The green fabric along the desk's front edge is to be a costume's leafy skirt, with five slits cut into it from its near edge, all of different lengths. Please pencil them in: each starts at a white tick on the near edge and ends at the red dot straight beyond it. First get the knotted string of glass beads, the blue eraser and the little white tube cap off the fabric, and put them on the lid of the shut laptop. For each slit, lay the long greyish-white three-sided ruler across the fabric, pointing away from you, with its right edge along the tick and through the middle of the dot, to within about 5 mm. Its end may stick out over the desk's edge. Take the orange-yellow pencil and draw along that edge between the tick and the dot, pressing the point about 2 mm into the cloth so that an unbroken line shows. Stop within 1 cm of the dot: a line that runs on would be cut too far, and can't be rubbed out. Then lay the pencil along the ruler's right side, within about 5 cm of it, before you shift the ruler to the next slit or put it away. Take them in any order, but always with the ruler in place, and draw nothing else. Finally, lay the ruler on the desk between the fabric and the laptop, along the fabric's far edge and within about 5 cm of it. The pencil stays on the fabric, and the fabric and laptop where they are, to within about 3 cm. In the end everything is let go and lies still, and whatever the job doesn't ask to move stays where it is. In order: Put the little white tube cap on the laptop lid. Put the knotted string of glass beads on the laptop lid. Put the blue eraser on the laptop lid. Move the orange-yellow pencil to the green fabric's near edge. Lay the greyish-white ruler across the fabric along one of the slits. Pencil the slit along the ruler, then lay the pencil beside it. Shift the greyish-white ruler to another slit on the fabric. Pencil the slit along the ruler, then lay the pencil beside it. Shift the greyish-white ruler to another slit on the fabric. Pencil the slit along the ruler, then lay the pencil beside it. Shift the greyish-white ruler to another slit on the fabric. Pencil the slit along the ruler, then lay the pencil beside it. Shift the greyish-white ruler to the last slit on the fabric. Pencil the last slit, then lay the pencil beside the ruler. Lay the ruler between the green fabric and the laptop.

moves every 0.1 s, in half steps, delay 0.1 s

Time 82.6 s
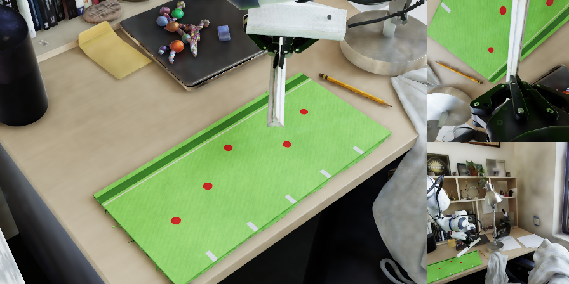C546 R523659449497599514400496505005e542533341

R550492439507440496496
R550492441507440496496
R551492442507440496496
R551492444507440496496
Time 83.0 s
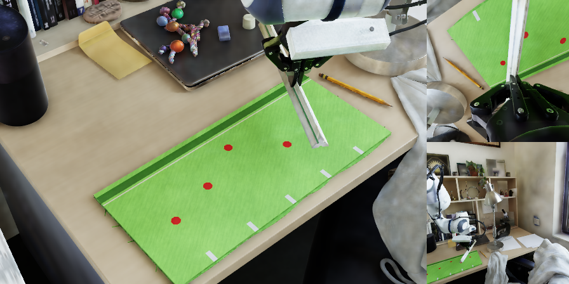C546 R529660438493599513403496476005e549528337

R550492446507440496496
R549500449507442496496
R545508458507448496496
R537510471509458496496
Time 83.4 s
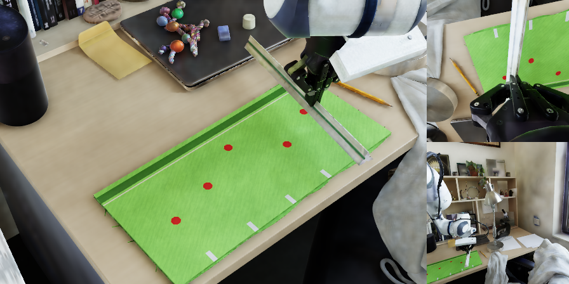C546 R535661428490599510414496449004e554524332

R526516489509470496496
R518518503509482498496
R513518512509488498496
R511518520509490498496
